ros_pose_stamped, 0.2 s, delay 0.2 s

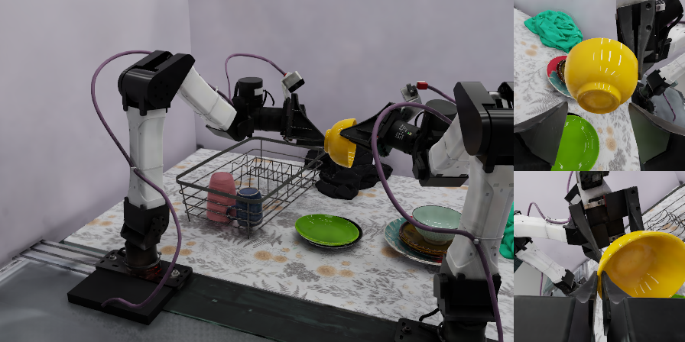R 288 -43 272, 33 93 16, 74 -14 -66, 5. L 325 22 239, 11 -99 2, -88 -9 47, 76. Camera -684 -224 579, 86 35 -38, 37 -93 0
right_pose: {position: {x: 0.2882, y: -0.0431, z: 0.2718}, orientation: {x: -0.626, y: -0.160, z: -0.424, w: 0.634}}
right_gripper: {position: 0.0048}
left_pose: {position: {x: 0.3249, y: 0.0219, z: 0.2387}, orientation: {x: 0.619, y: -0.327, z: 0.403, w: 0.589}}
left_gripper: {position: 0.0757}

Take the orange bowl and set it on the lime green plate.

right_pose: {position: {x: 0.2886, y: -0.0514, z: 0.2706}, orientation: {x: -0.631, y: -0.169, z: -0.426, w: 0.626}}
right_gripper: {position: 0.0000}
left_pose: {position: {x: 0.3117, y: 0.0817, z: 0.2327}, orientation: {x: 0.698, y: -0.336, z: 0.369, w: 0.514}}
